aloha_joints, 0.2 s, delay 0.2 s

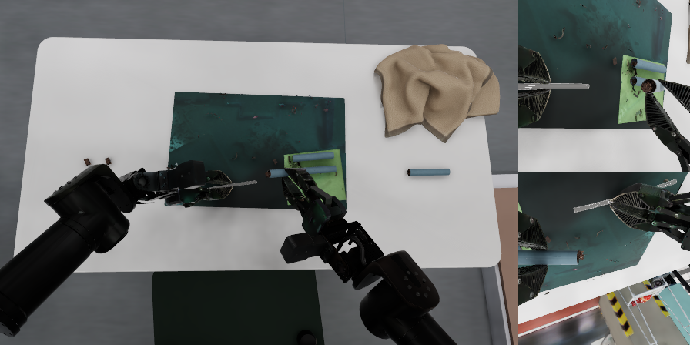R joints 11 -35 29 -100 34 10 6, 428 -153 85, 77 37 -52, 63 -29 72, 17. L joints -43 22 -79 -52 21 -2 -38, 425 -12 17, 4 -70 -71, -100 -5 0, 6. Camera 308 -34 850, 17 -7 -98, -10 -99 5
[-0.752, 0.385, -1.381, -0.905, 0.375, -0.042, -0.666, 0.07, 0.184, -0.605, 0.506, -1.739, 0.593, 0.168, 0.097, 0.18]

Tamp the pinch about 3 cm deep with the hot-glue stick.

[-0.855, 0.543, -1.391, -1.392, 0.409, 0.401, -0.617, 0.00, 0.184, -0.605, 0.506, -1.739, 0.593, 0.168, 0.097, 0.11]
